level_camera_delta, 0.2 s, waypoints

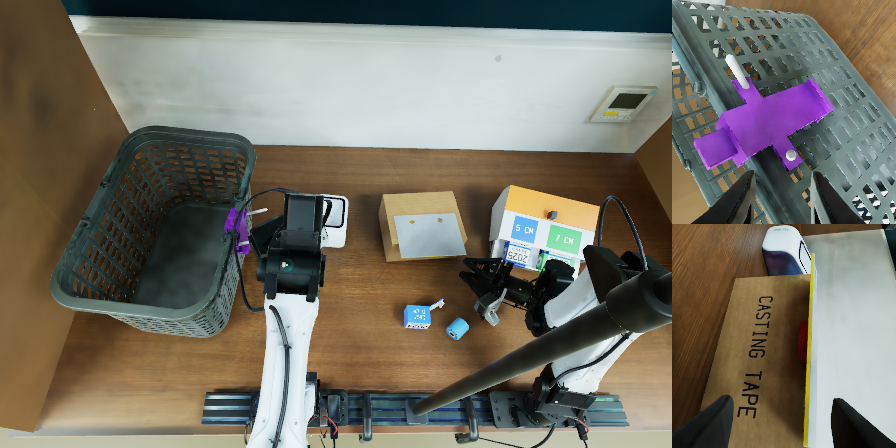R 348 849 419, -84 17 51, -10 -98 15, 51. L -111 647 368, -46 68 57, 36 73 -58, 29. Camera 940, 3 84 54, 100 -4 0

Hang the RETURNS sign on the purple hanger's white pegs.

R505488525508505498499 L500500500500500500501
